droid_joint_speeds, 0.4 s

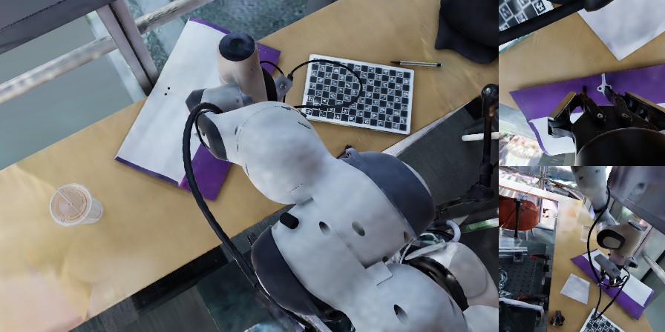R joints 21 47 -22 -100 25 145 -42, 664 5 18, 3 -2 -100, -46 88 -4, 44. Camera 298 184 989, 22 -12 -97, -48 -88 0

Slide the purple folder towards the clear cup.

[0.22, -0.01, -0.04, -0.09, 0.10, 0.03, 0.53, 0.48]
